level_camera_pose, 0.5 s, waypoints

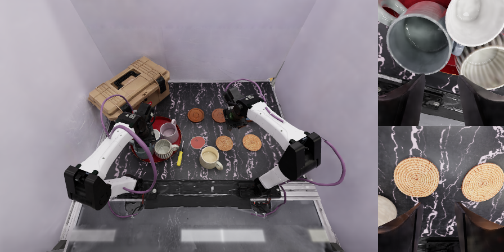R 214 712 415, 5 94 33, 98 -11 17, 42. L -231 721 329, -15 96 25, 95 7 30, 42. Camera 852, -2 86 51, 100 3 0
R554678354505594533598489517042 L442680332485596525595507530042

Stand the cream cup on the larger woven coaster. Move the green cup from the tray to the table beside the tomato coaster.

R530680330484594530573490568042 L421681334482594528596511525042
